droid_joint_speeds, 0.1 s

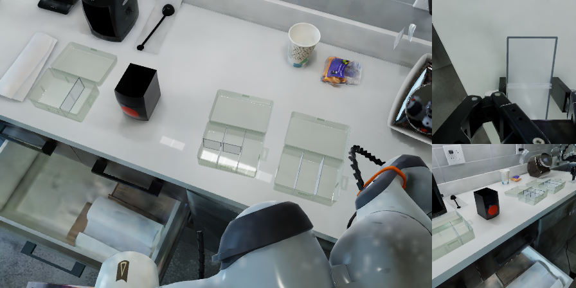R joints 95 -32 -158 -103 -16 133 70, 279 -594 13, 0 0 -100, 82 -57 0, 50. Camera -1 -151 962, 45 4 -89, 9 -100 0

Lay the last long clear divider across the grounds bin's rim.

[-0.52, 0.00, 0.63, 0.05, -0.31, -0.22, 0.20, 0.88]
